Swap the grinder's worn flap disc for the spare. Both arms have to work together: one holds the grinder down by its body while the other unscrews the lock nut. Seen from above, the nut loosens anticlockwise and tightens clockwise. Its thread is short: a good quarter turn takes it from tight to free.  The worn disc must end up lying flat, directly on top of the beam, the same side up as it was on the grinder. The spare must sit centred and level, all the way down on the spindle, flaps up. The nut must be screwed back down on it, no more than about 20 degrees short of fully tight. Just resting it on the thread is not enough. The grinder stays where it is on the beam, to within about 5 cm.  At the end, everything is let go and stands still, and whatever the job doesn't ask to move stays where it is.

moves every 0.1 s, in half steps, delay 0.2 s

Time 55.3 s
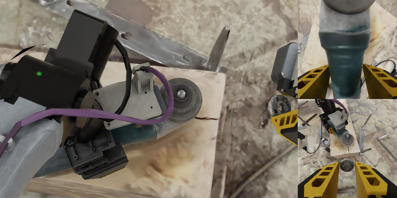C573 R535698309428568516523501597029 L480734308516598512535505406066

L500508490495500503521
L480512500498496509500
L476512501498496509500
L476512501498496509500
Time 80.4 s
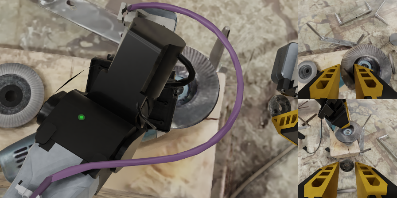C573 R535698309428568516523501597029 L495714322510583555597505475025

L508516498
L508516498496500501490
L508516498
L508518498
L508514498
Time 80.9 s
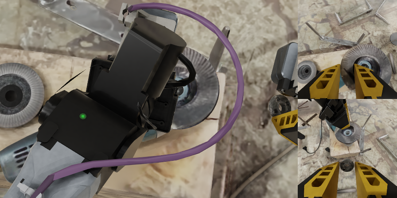C573 R535698309428568516523501597029 L495715322509583554597506475025

L508514498
L508518498496500501490
L508520498
L508520498
L506520499
L508518498
L508520498
L508518498
L508520498
L506516499
L504512499
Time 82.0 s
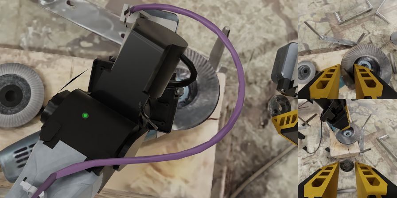C573 R535698309428568516523501597029 L496716322509584554597506475025

L504510497
L504510499
L504510499
L502494500500500500490
L500478500504500497490
L496458503509500494490
L495440503511498492490
